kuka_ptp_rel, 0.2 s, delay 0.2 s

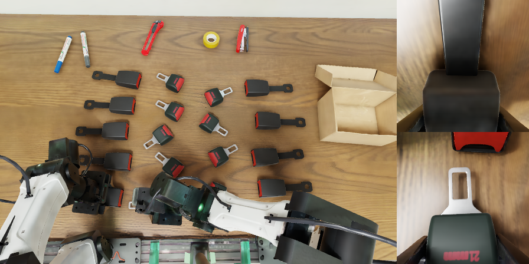R joints 68 101 42 6 -13 -17, 117 123 20, 2 61 -79, 100 -5 -1, 50. L joints 13 72 29 -51 13 -68, 142 248 21, -4 -23 -97, 99 -13 -1, 49. Camera 60 28 788, 33 -4 -94, -2 -100 3

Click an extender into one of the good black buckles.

R: PTP_REL {A1 -0.09, A2 0.00, A3 -0.10, A4 0.17, A5 -0.31, A6 -0.42}
R: GRIP(7.6)
L: GRIP(6.4)
